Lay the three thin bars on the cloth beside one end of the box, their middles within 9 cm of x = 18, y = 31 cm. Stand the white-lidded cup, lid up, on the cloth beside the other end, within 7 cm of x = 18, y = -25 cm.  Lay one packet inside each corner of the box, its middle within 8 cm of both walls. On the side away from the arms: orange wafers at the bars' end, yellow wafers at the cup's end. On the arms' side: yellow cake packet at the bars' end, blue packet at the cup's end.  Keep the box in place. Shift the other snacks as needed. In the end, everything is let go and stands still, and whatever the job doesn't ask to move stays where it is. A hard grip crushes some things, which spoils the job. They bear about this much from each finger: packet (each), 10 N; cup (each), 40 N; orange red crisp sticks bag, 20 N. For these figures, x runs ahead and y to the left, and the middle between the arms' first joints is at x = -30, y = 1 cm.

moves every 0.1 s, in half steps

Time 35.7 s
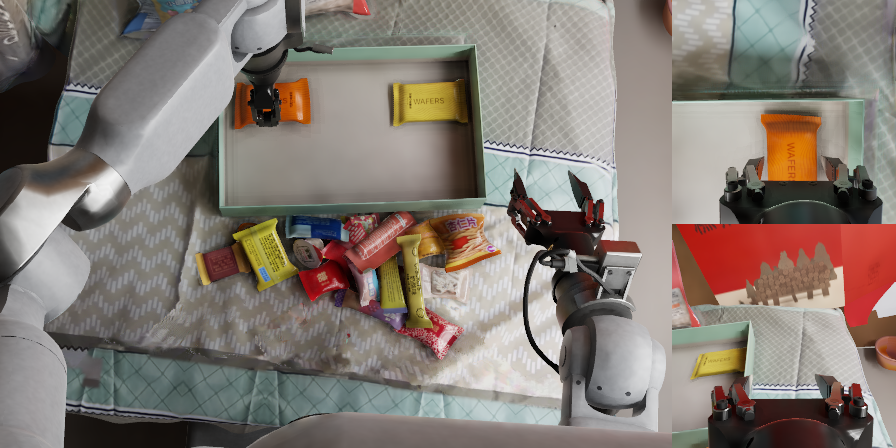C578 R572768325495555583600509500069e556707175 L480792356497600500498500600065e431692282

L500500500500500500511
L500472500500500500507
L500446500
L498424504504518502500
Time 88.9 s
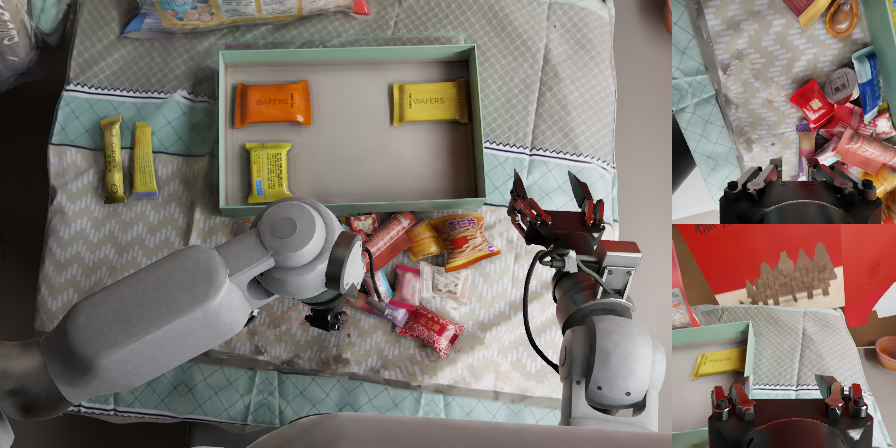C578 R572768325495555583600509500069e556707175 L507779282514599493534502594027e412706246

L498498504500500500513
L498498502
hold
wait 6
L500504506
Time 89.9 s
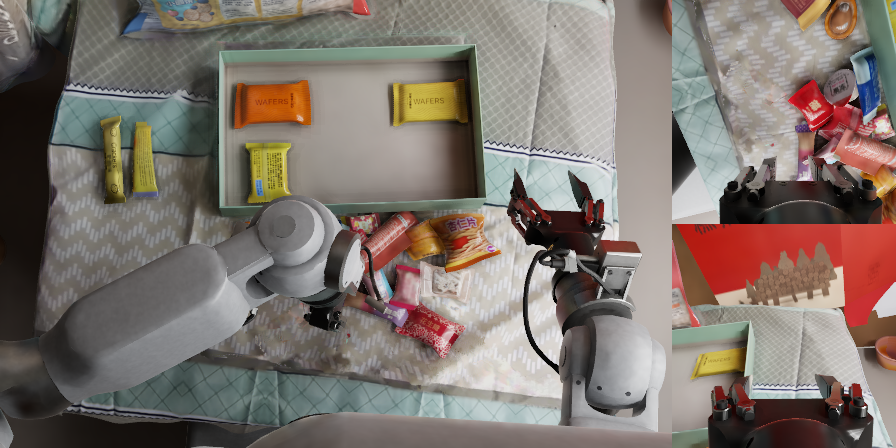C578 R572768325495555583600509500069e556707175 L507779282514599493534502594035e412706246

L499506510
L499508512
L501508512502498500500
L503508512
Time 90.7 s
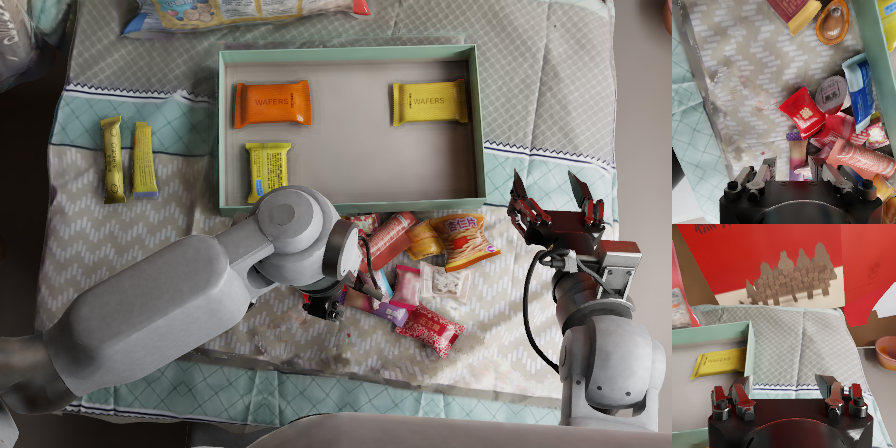C578 R572768325495555583600509500069e556707175 L507783286514599494533501594035e413706247

L503510510
L504514506
L502514502
L502514498
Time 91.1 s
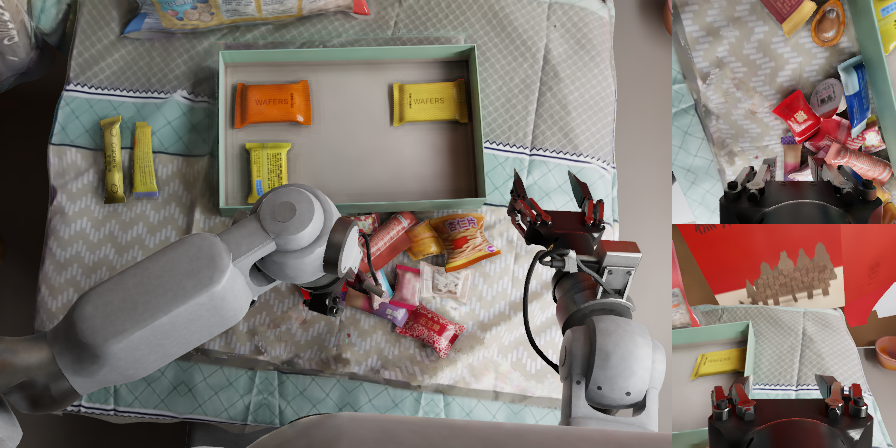C578 R572768325495555583600509500069e556707175 L507785287514599495532500595035e414707247

L506514498
L506514496
L504514496
L504516494
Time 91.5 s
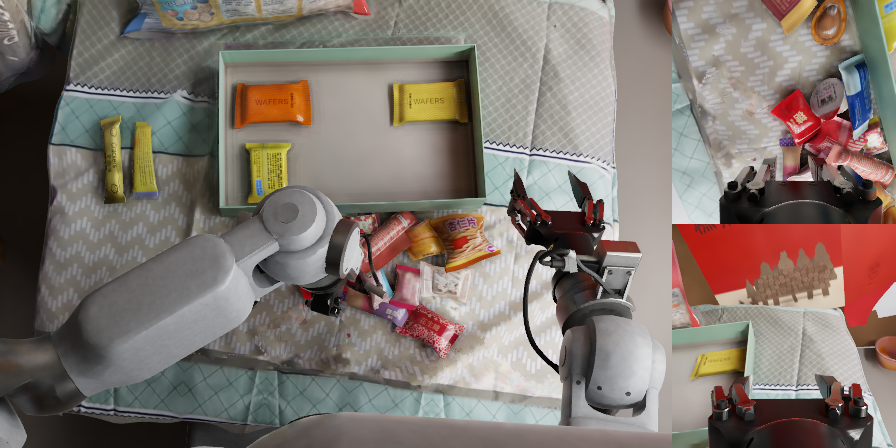C578 R572768325495555583600509500069e556707175 L507787288514599495532500595035e415707246

L504516496
L506516494
L506516494
L504514494
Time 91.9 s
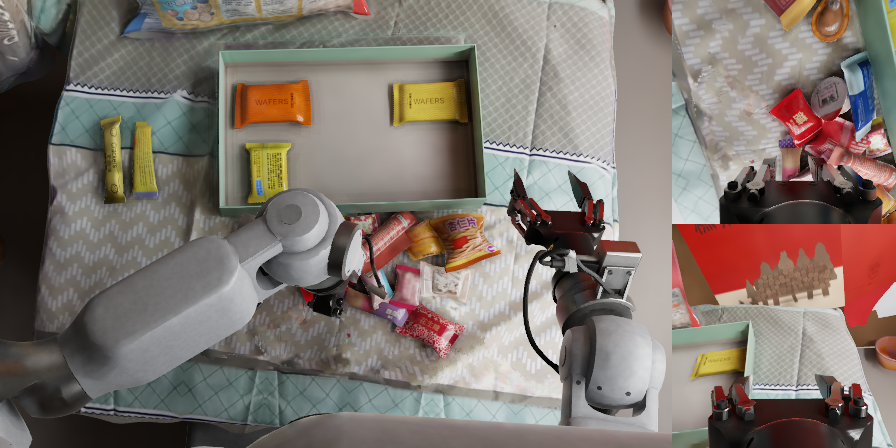C578 R572768325495555583600509500069e556707175 L508789288514599495532500595035e416708245

L504516494
L506518494
L505514492
L503510492e507508484
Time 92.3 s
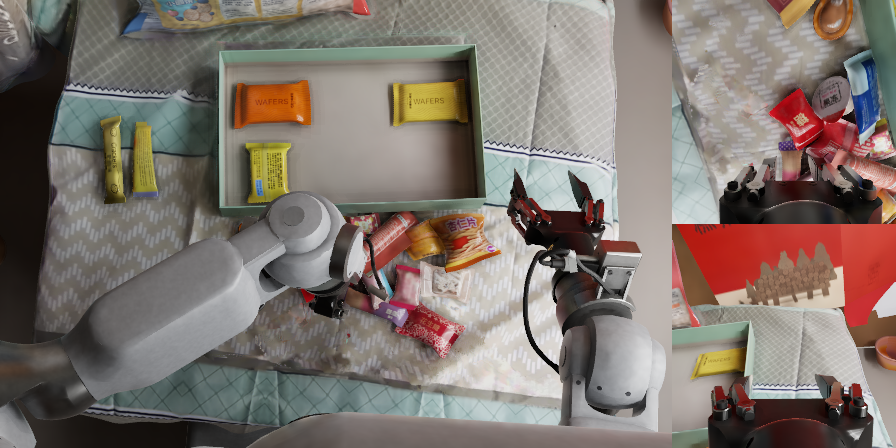C578 R572768325495555583600509500069e556707175 L508792287514599495532500595035e417708245

L504510494e509508483
L504510494
L502510498
L502510498
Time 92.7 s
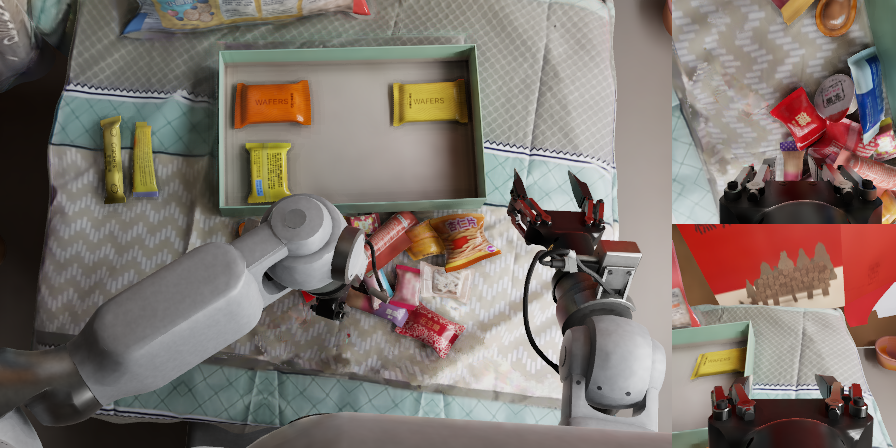C578 R572768325495555583600509500069e556707175 L509793287514599495532501595035e418709243

L502510498
L502510498
L504508498
L500500500
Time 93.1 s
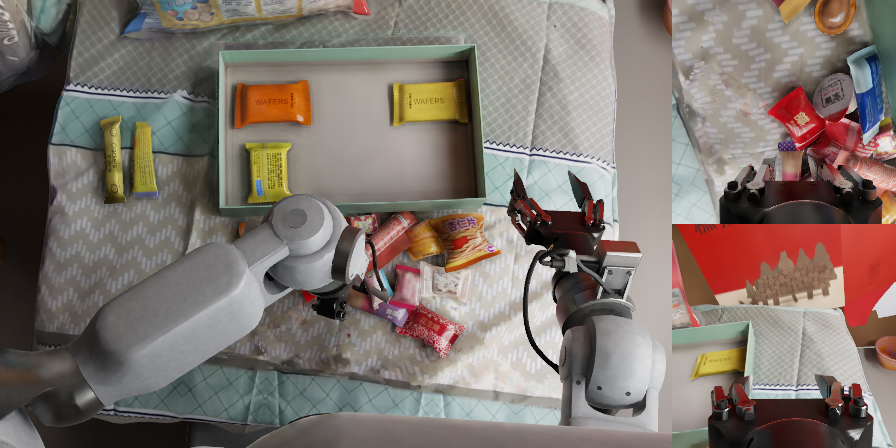C578 R572768325495555583600509500069e556707175 L509794287514599495532500595035e418710243

L500500500
hold
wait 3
L500500500500500500495
L500500500500500500495
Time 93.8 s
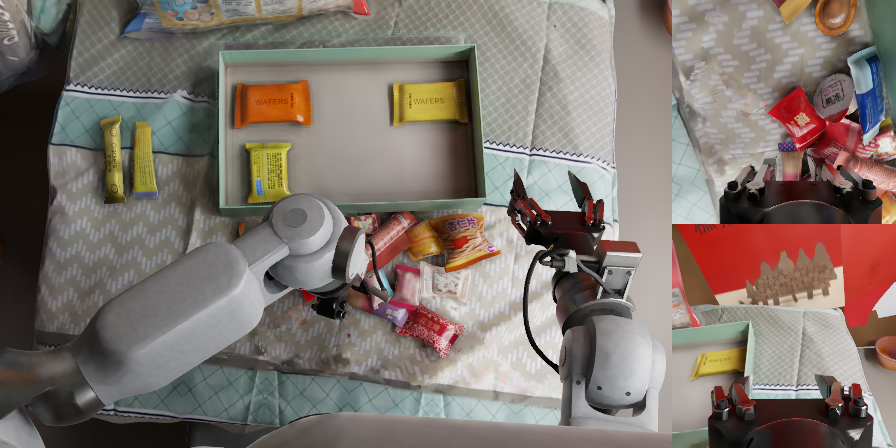C578 R572768325495555583600509500069e556707175 L509794287514599494532501595032e418710243

L502500500500500500494
L502500500500500500494
L500500500500500500494
L500500500500500500495
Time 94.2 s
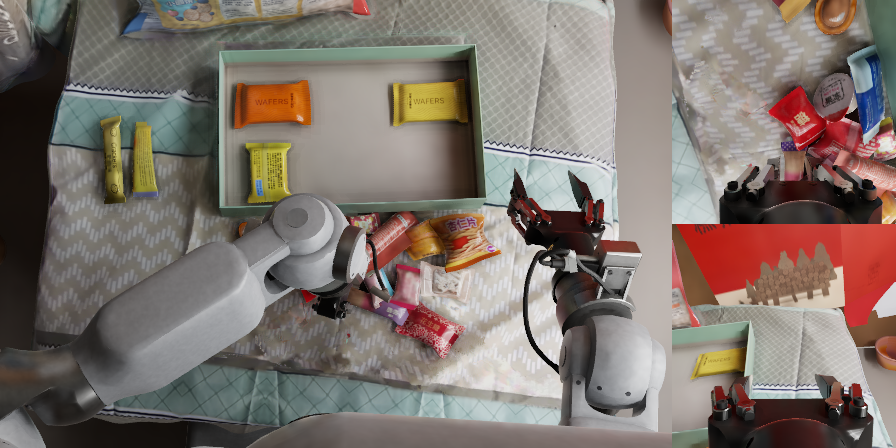C578 R572768325495555583600509500069e556707175 L509794287514599494532501595026e418710243

hold
hold
hold
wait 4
L495486484500500500495
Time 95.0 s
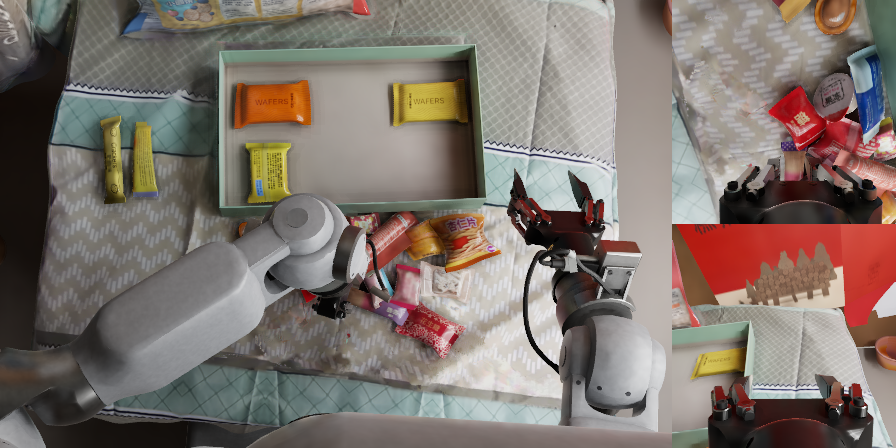C578 R572768325495555583600509500069e556707175 L509793287514599495532501595026e418709243

L490472469500500500507
L492444470
L499420484
L504412502
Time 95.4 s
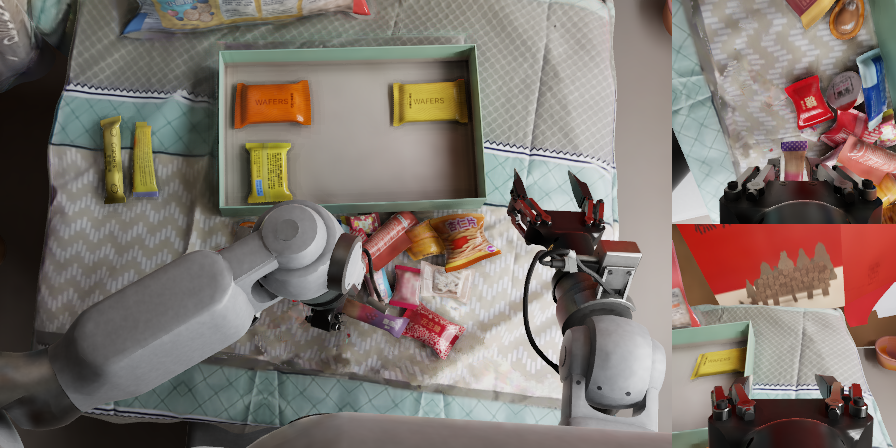C578 R572768325495555583600509500069e556707175 L507781282514599494532502595026e414707244

L504418506e491490517
L502454502e496498504
L504484504
hold
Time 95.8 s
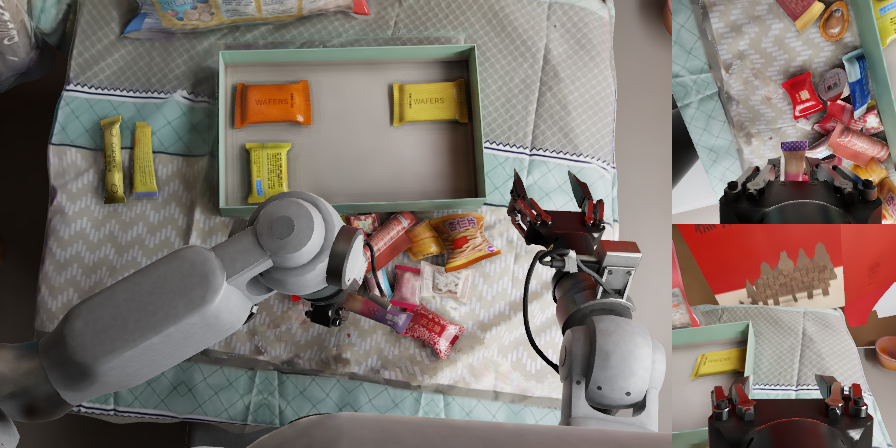C578 R572768325495555583600509500069e556707175 L508773283514599494532501595026e412706246

hold
L481496519502510500500
L464494536504522502500
L449496555506524504500
L449496555504524502500
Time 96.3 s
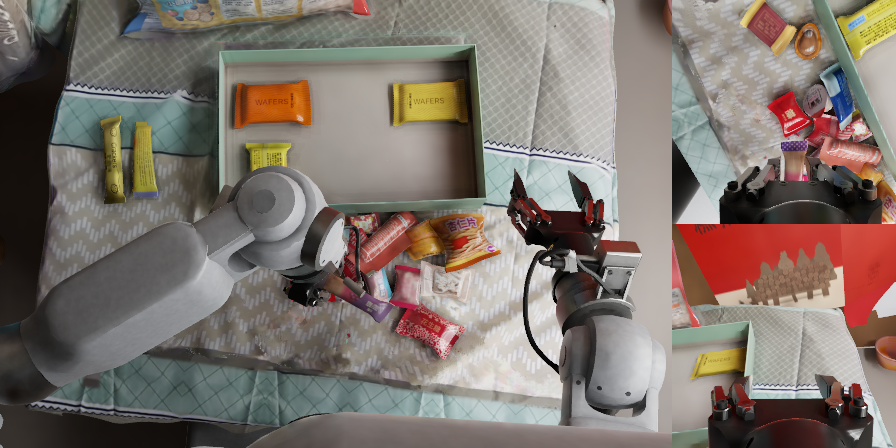C578 R572768325495555583600509500069e556707175 L501772289513599494547499588026e409703250

L447498555504524504500e459454551
L448500557504524504500e458446559
L444502558504528504500
L445504556504526504500
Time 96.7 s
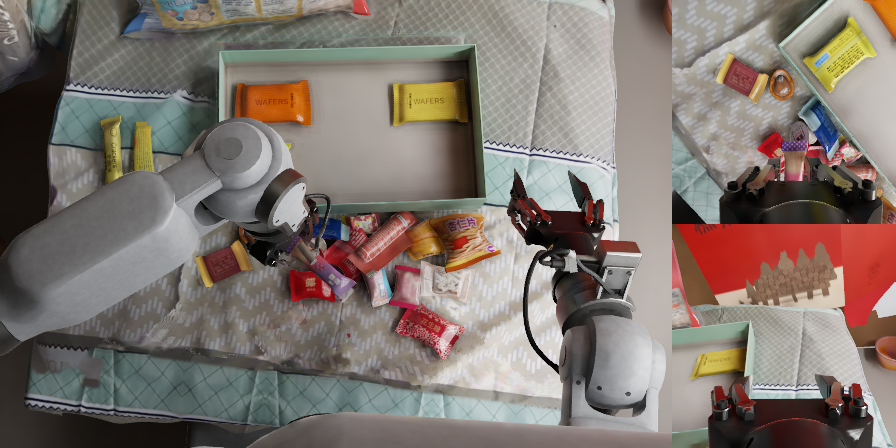C578 R572768325495555583600509500069e556707175 L491772300510599495564498577026e402694259

L447504553504524504500
L449504553504526504500e473448544
L449504553502526504500e473444546
L443502556502526504500
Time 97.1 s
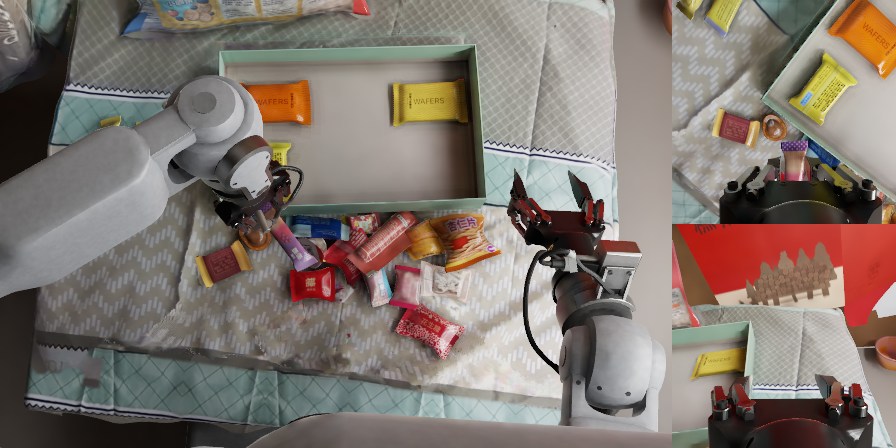C578 R572768325495555583600509500069e556707175 L481773310508600495578497563026e398686266

L447504553502524502500
L445504554502524504500
L447504551502524504500e488462529
L449504551502526502500e490460531
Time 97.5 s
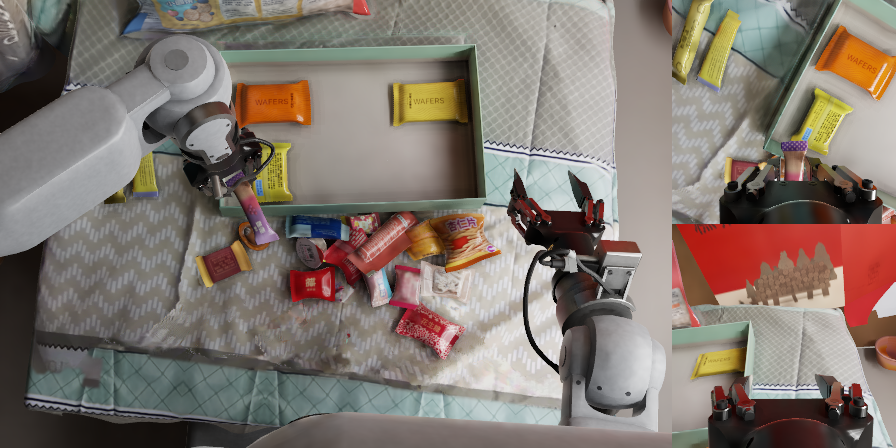C578 R572768325495555583600509500069e556707175 L471773320506600495589497546026e396680270

L443504554502526504500
L445504554502524504500
L447504553502524504500
L447502551500524502500e500462530
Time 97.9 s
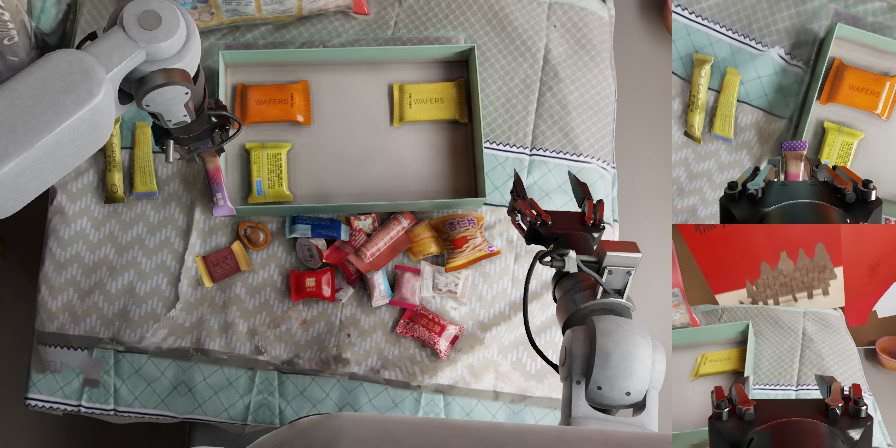C578 R572768325495555583600509500069e556707175 L461774330503600496596498527026e396675275

L449506551500526502500e502458536
L441510554500526504500
L449528547500522504500
L457538541500518504500
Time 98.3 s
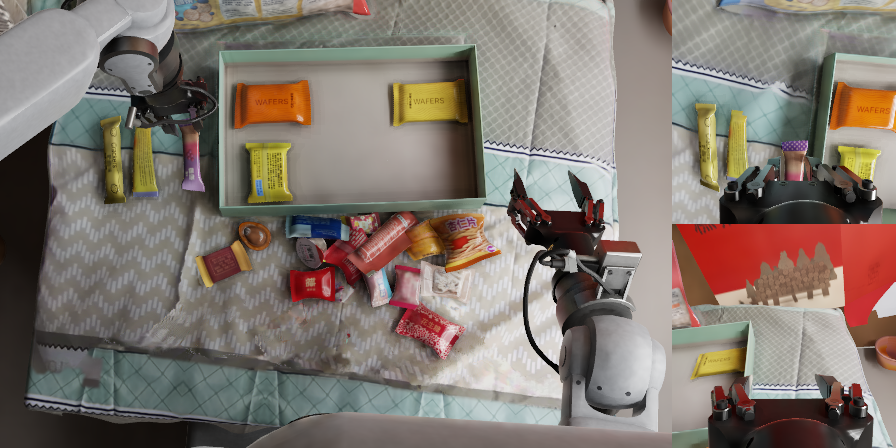C578 R572768325495555583600509500069e556707175 L454777338504600495599497512026e397665283

L457522525501512508500
L461524519501506508500
L485536509500506502500e532480528
L484536507500506504500
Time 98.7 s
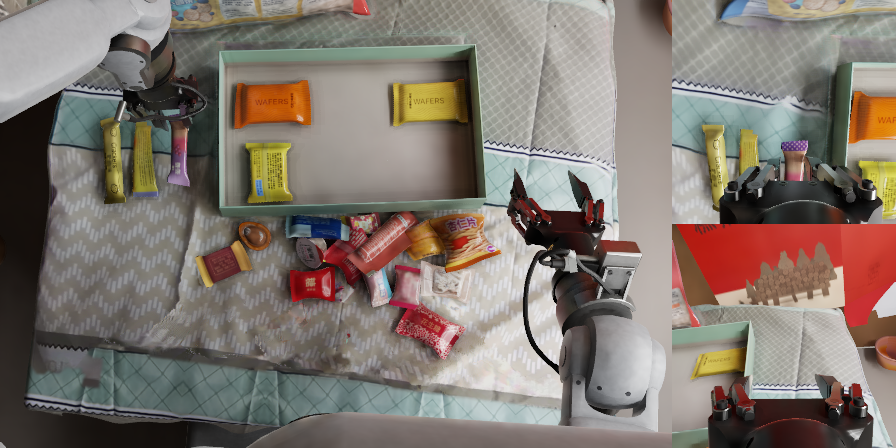C578 R572768325495555583600509500069e556707175 L449784342500600496600500504026e404654293

L484526507
L492524503e521496515
L496524494e521494515
L494516500
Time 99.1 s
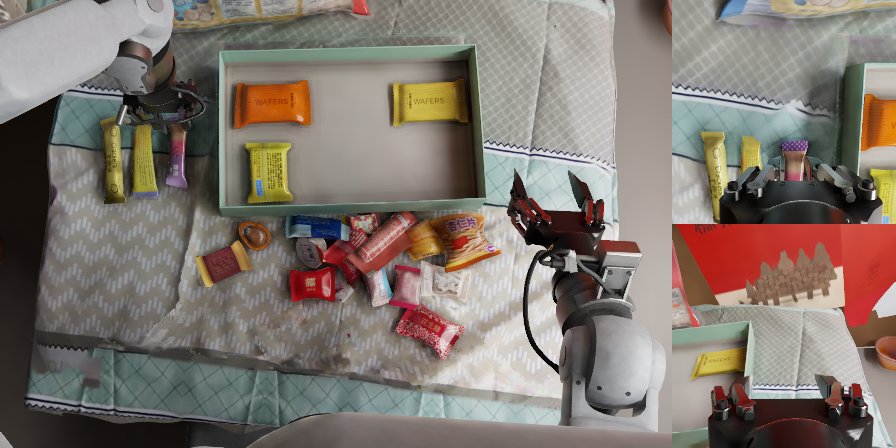C578 R572768325495555583600509500069e556707175 L447789343500600496600500503026e407654295

L496514502
L498516500
L498520494
L498518494e517496511
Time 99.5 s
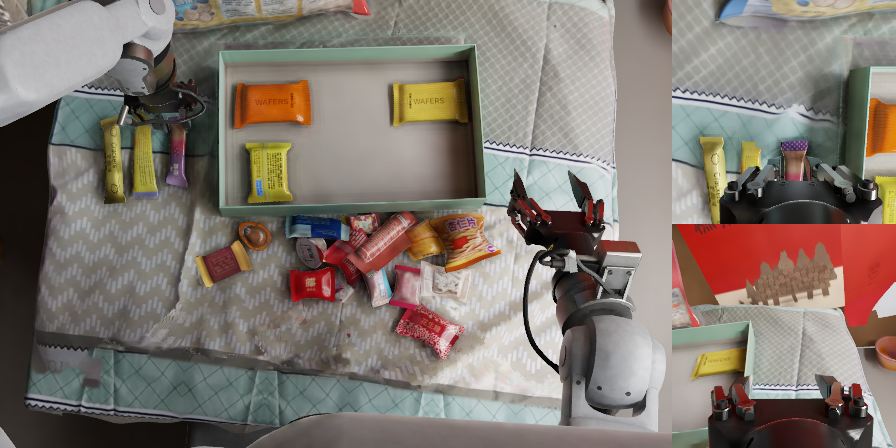C578 R572768325495555583600509500069e556707175 L447791344500600496600500503026e408655295

L498512496e515492511
L496502500
L496500500
hold
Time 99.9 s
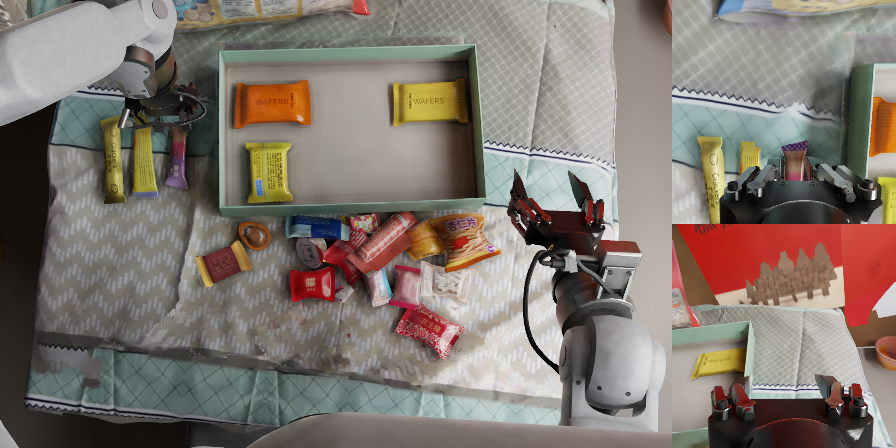C578 R572768325495555583600509500069e556707175 L447792343500600496600501503026e410654297

hold
R480500495484504505485 L500500500498502500514
R459502493471508510485 L500498500498502500511
R446484503473512512490e574508531 L500474504500500500507
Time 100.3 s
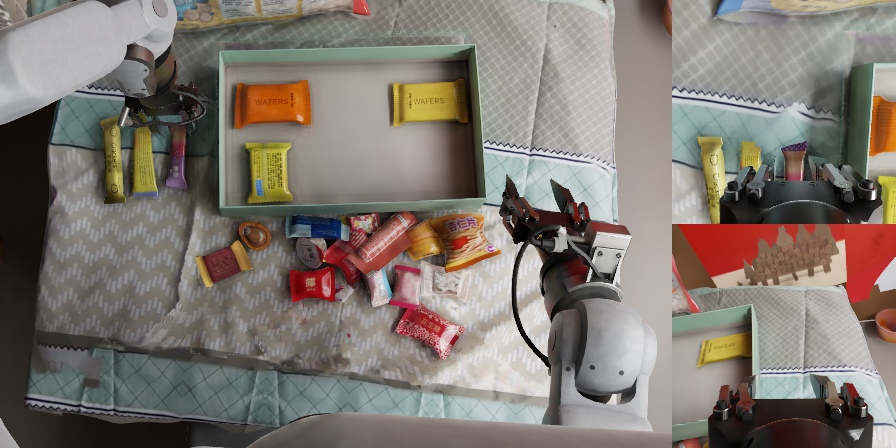C578 R568770323496565576599512495057e553709177 L447792343499600495600501503036e411654297

R450488501471514510500e696490552 L498448504
R447498491468508506500e712482581 L498430504
R441504486464508506500e657486600 L504426498
R453504485470506504500e594492586 L506442496
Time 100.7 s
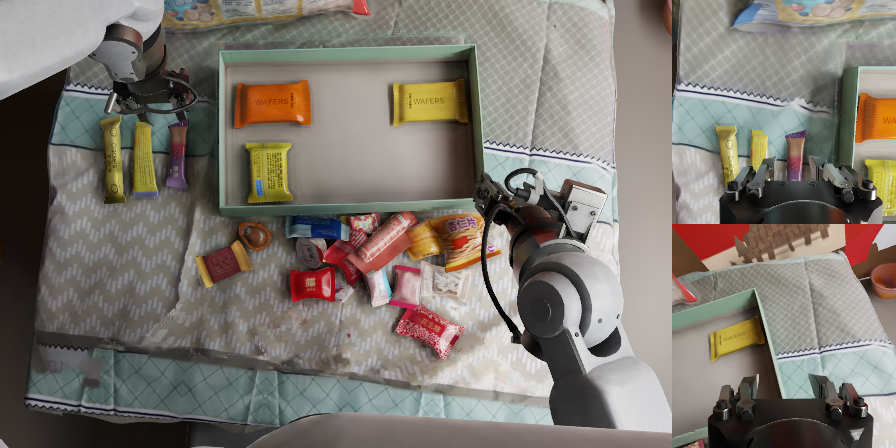C578 R558770322498580560596517480056e584708191 L446779343499600495600501503036e404645296

R455498493472508504500e544504587 L504452476
R452498495470512506500 L499454454
R468494504484506503500 L500470464
R466496502484508503500e485514555 L502476468
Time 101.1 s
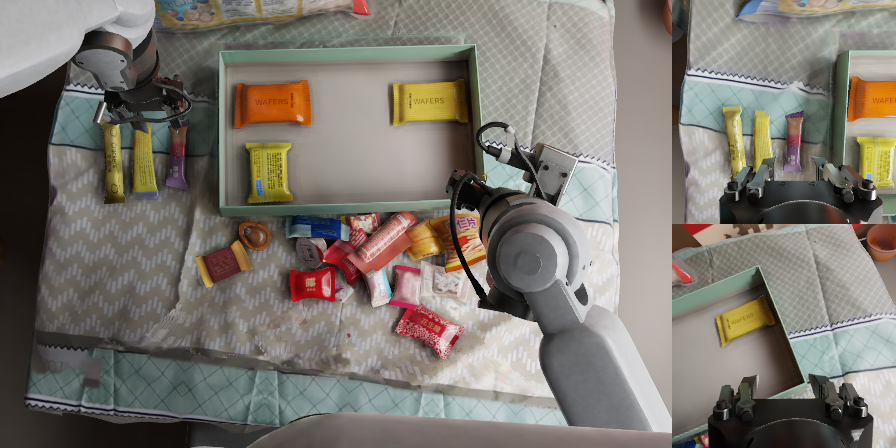C578 R551770319499589545594516470056e586710206 L446771337499600496600501503036e398640292

R457504491472516504500e465520574 L499472460
R438496498470516504500 L498480472
R435500492470516502500 L501494490
R433502488476516500500e637406700
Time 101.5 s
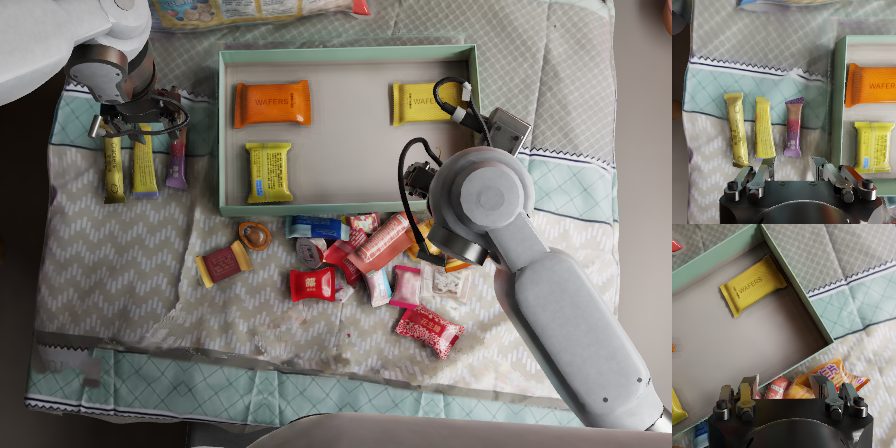C578 R536770315499597524588512455056e586709228 L446768332500600495600501503036e395637290

R461502488479512489500e613384701
R451504483487508491500 Le506488506
R449502485493506490500 Le506488506
R440506472497502492500e481458585
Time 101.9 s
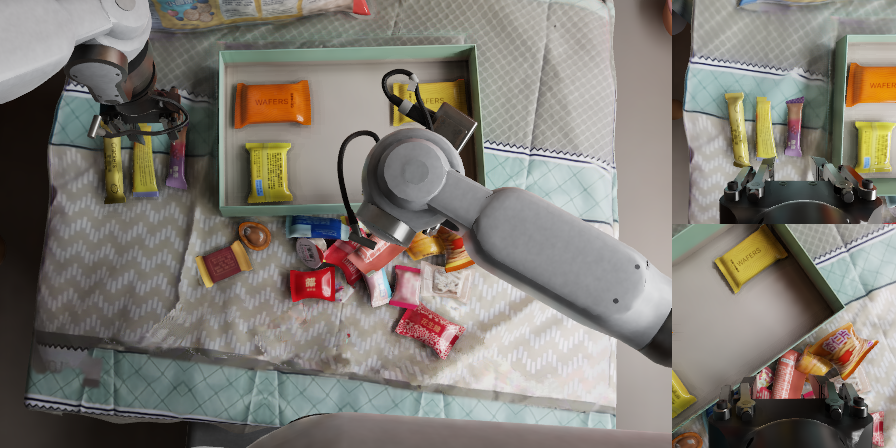C578 R525770310506599515585503448056e596693257 L446768332499600495600501503036e396636291

R445504479505500492500
R442508470506498494500
R442506470508498494500e458470567
R442504472509500491500e451462575
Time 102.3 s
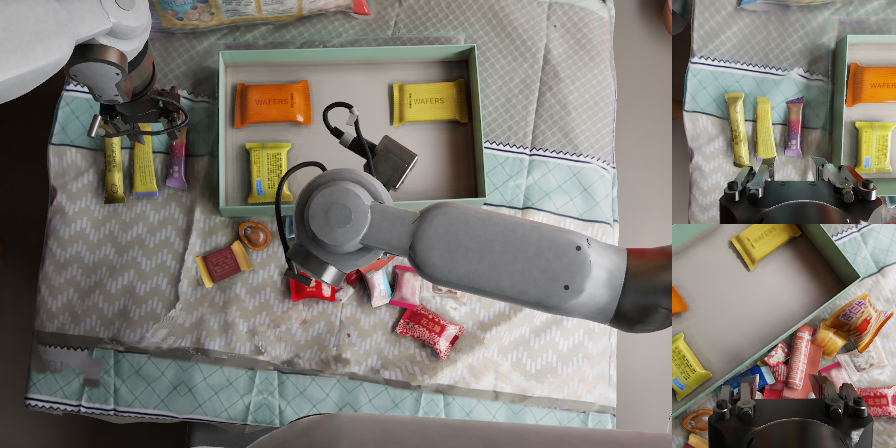C578 R513772304511597520585501447056e588688270 L446769332499600495600501503036e396636291

R442504472509498491500
R442506470507498492500
R448508471507498492500e424466561
R469502488506498494500
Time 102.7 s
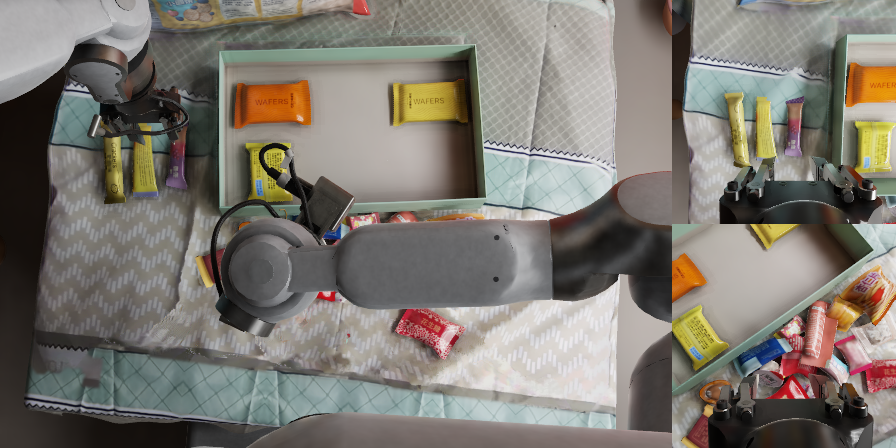C578 R501773298516596525585499447056e575682282 L446769332499600495600501503036e396636291

R475504492506498496500
R471506488506500496500
R467504484506500496500
R479504491504500496500
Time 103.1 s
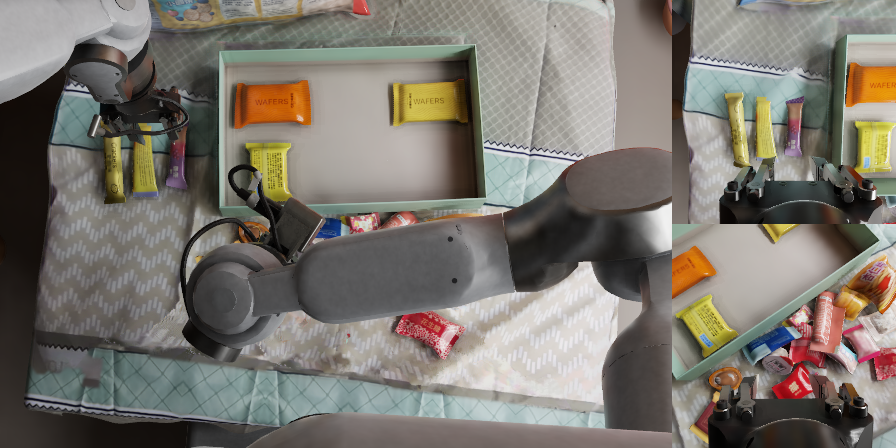C578 R496773295518594528585499447056e566680286 L446769332499600495600501503036e396636291

R490510497504498496500
R496516500
R498516502504500496500 Le504490504
R496516502 Le504490504
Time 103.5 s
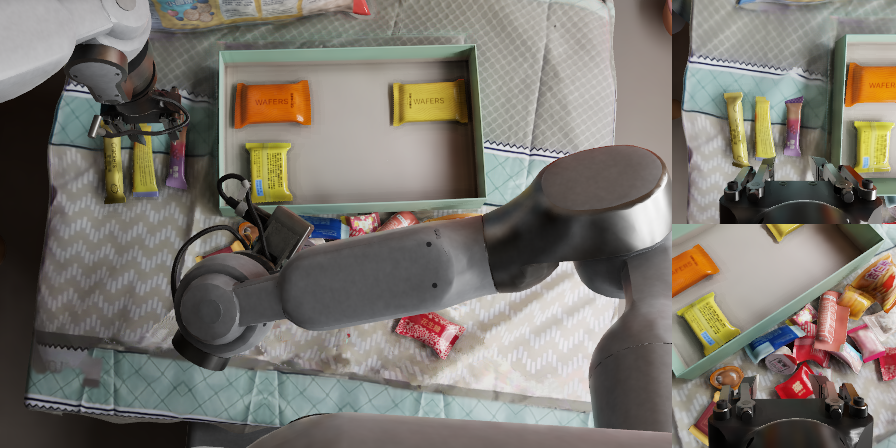C578 R494776296521593531585498448056e562680287 L446769332500600495600500503036e396635291

R496516498502500498500
R496516500502500498500
R496512498
R498504500
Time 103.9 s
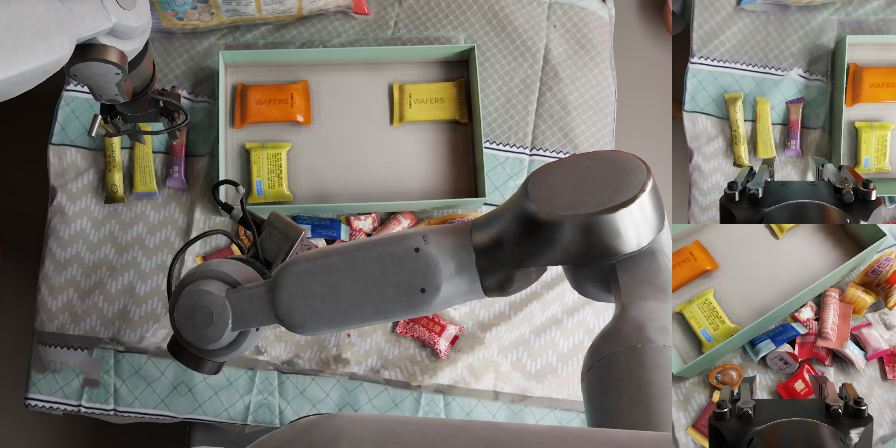C578 R494778296522592531585498447056e560681286 L446768332499600495600501503036e397635291

hold
hold
hold
hold
R500506502502498498500
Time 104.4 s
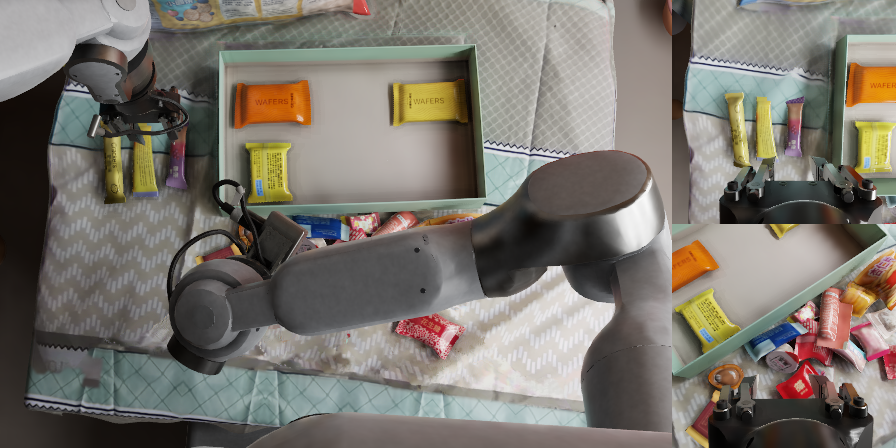C578 R494778296522592532585498448056e560681286 L446769332499600495600501503036e397635292

R500512506
R502510504500498498500
R504510504498498498500
R502512504498496500500e507516488
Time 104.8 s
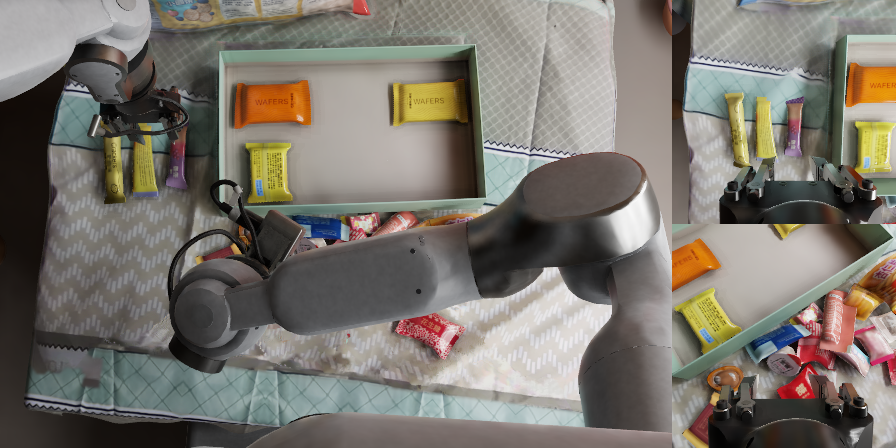C578 R494780297522592532586497450056e559682286 L446769332499600495600501503036e397635292

R502512504e509518485
R504512502
R502512506
R504510506500500498500
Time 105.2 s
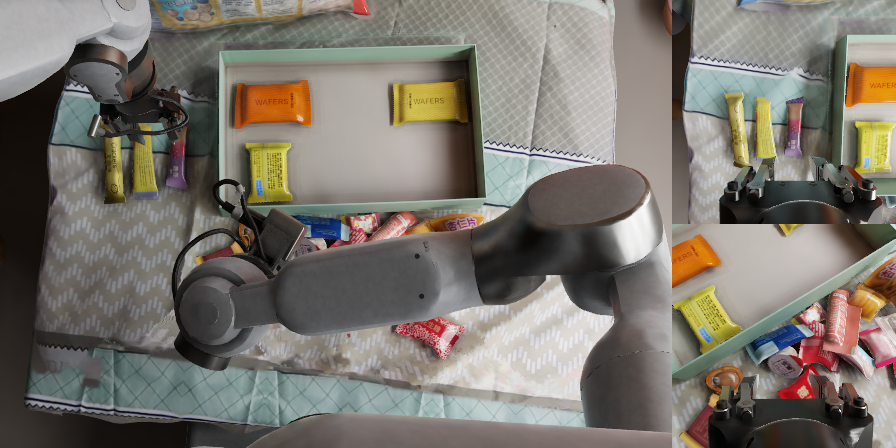C578 R495783298522592532587497450056e560684284 L446769332499600495600501503036e397635292

R504512504
R502514504
R504512502e507516486
R504512502e509518485
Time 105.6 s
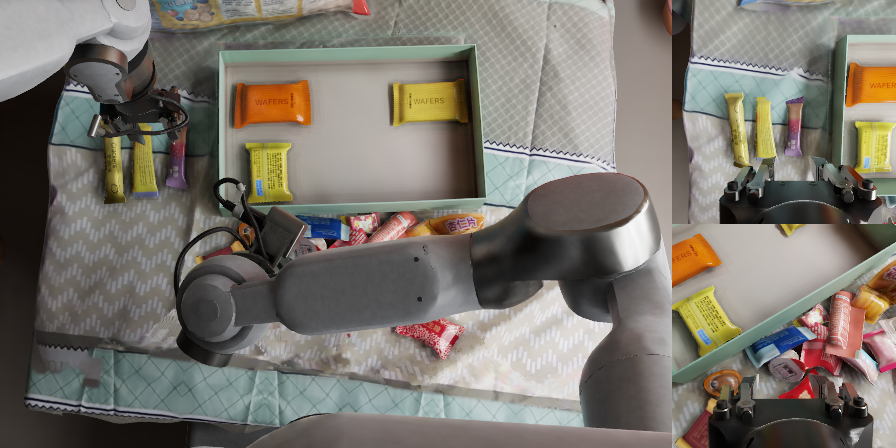C578 R495785299522592533587496451056e560686282 L446769332499600495600501503036e397635292

R506514500
R504510504
R504510504
R504512506
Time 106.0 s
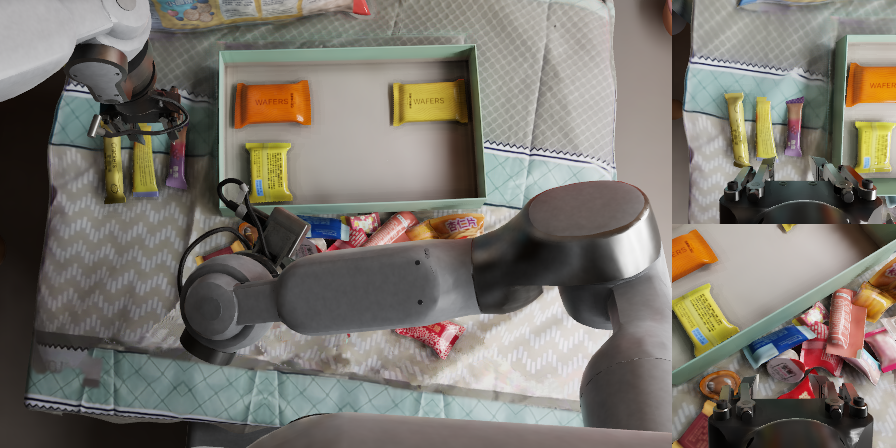C578 R495787299522592532587496451056e561688281 L446769332499600495600501503036e397635292

R504512504
R504512504e507514488
R504512504e507516486
R506512502
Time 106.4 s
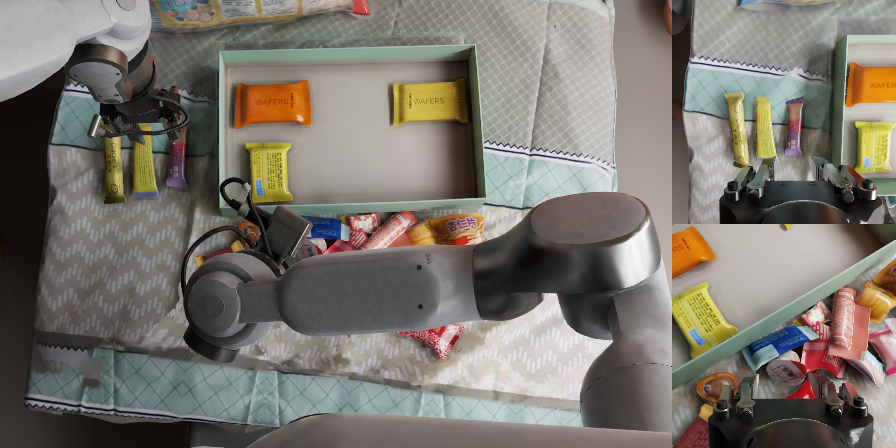C578 R496789300522592532587496451056e561690279 L446769332499600495600501503036e397635292

R504508504
R502508502
R502508502
R502508502
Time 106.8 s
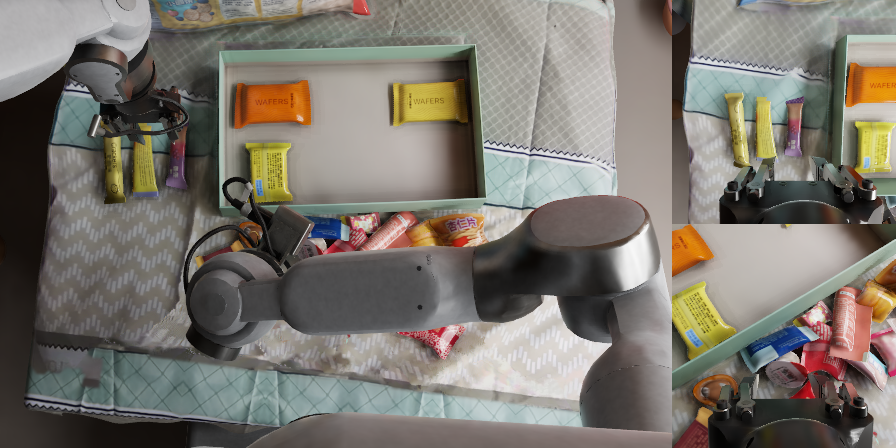C578 R496791301522592532587496450056e561690278 L446769332499600495600501503036e397635292

R502506502
R502504502
Re505508492
R502502500498500500494e505508492
